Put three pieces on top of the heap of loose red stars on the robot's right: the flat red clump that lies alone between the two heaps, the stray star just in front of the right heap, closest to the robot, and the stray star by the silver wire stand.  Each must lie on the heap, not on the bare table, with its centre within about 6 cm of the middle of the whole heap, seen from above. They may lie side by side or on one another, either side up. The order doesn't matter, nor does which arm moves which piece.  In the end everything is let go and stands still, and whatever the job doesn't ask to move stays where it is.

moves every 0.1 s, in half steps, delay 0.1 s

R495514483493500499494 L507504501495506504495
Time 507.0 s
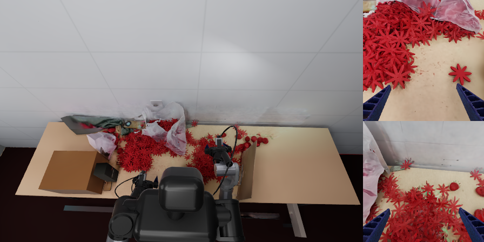C560 R553782371493559581600499510104e557778266 L441812326517557580598500480104e421751209

R491526465488498498494 L514510503492512506495
R484534452486496497486e537496474 L518508507492516508488
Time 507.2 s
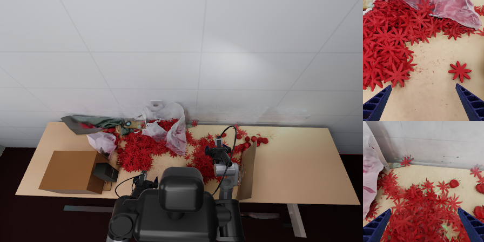C560 R552785367493562578599499510098e559778264 L442813326518560578597502476099e419752210

R484540446481498497489e547492473 L520512507491518508491
R483542444481496495495 L523510508489520509495
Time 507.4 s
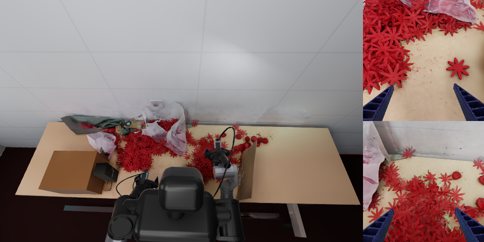C560 R551788363493566575599499510090e561777262 L444815327520563575596503471093e417754212

R484540446483496496488 L523510508491520508490
R485540444481496497488e535490476 L523510508492520508490
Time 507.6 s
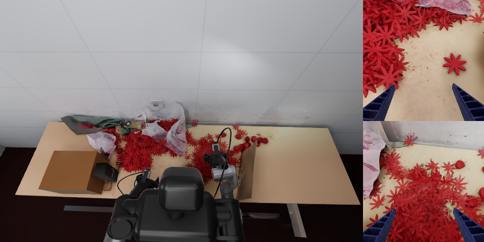C560 R549793357493571570599498512085e563777260 L446816327523567570593505464088e413756216

R484542442480496498494e546488480 L522514506490520507495
R491524465490496498500 L515506504493512505500
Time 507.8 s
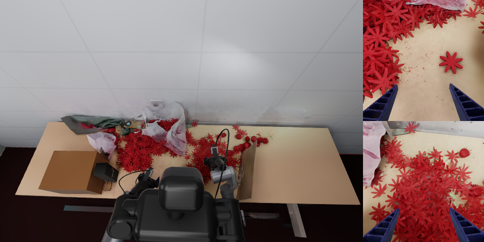C560 R547798350493578563599498513076e567776257 L449818328527571565590506456081e409759221

R490524465489498500488 L513506505495514504490
R486536452484498498488e525490487 L519512505491520504490e462510549
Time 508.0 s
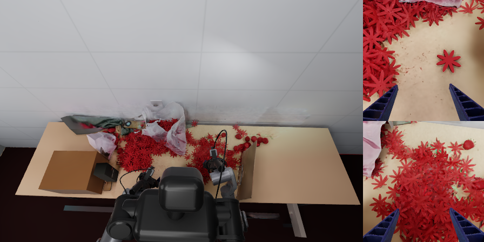C560 R546800346493580560599499514070e569775256 L450818328529573562587506452077e406760225

R483542444481496497494e530488485 L518514507490522507495
R489526463488496498500 L513508505495514504500
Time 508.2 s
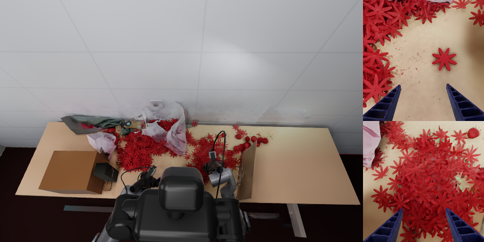C560 R545804342493583556599499515065e571775255 L451820328532575558584506446072e404761229

R490526465488498498489 L512508503497514503490
R486536452486496497489 L518514501493520503490
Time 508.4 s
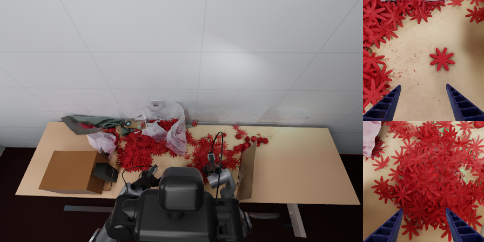C560 R544807337493586551599499516059e572774253 L453821328534577554580506441068e401762234

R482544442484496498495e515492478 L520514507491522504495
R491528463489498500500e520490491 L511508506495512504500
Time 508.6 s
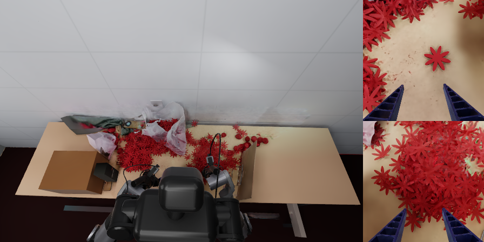C560 R543811333493588547599499517054e572774252 L455822329537578550577505436063e399762237

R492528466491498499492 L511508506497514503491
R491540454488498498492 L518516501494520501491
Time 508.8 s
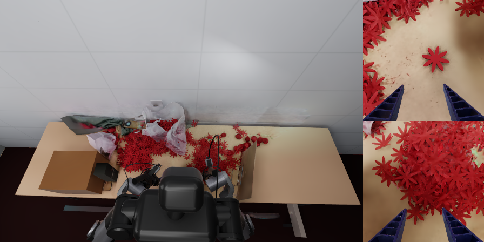C560 R542813329493589544598499518052e574773250 L456823329538580547573505432061e397763242

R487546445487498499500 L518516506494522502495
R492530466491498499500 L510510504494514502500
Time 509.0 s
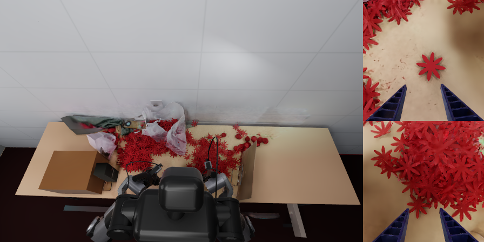C560 R541818324493591540598500518047e573772247 L458824329542581542568503427055e396763246

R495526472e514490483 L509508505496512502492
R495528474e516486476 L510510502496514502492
